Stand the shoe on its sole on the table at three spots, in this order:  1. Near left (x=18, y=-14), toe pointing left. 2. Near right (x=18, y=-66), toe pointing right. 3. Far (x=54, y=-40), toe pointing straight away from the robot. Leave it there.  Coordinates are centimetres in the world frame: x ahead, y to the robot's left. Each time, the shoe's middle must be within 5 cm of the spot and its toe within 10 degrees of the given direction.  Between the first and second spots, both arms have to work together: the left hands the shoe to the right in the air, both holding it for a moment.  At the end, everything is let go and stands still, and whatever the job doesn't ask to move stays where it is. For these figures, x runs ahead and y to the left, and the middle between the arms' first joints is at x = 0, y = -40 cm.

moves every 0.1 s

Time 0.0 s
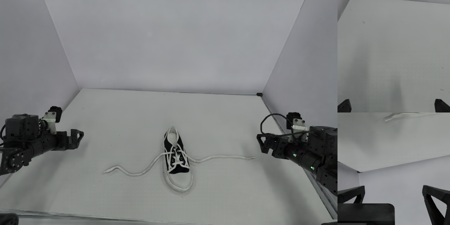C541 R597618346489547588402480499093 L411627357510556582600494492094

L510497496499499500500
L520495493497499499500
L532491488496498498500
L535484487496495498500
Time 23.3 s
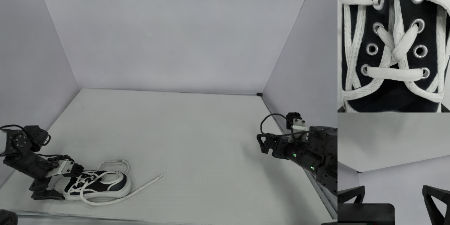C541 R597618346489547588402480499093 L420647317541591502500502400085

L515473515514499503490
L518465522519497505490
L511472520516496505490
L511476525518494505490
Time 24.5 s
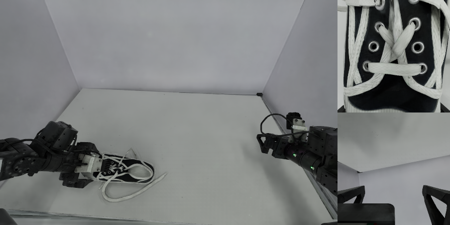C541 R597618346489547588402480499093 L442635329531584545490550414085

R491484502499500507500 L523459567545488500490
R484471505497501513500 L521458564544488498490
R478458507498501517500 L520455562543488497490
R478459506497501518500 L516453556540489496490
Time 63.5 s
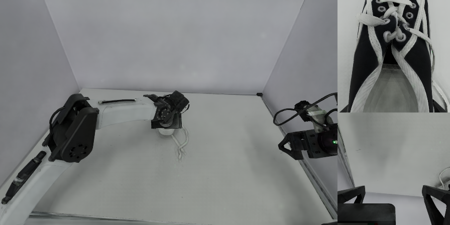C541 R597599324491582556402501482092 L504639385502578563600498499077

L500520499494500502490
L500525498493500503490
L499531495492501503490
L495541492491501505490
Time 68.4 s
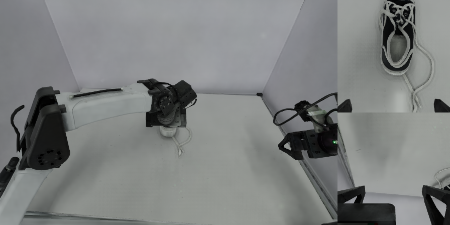C541 R597599324491582556402501482093 L503618366500581559600500500092

hold
hold
hold
hold
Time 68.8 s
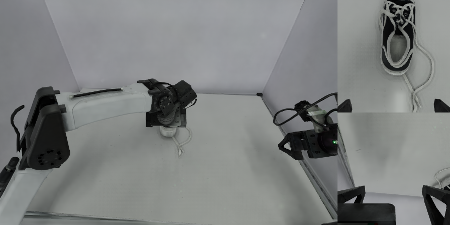C541 R597599324491582556402501482093 L503618366500581559600500500092

hold
hold
hold
hold
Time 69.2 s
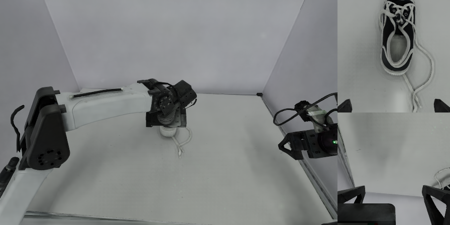C541 R597599324491582556402501482093 L503618366500581559600500500092

done
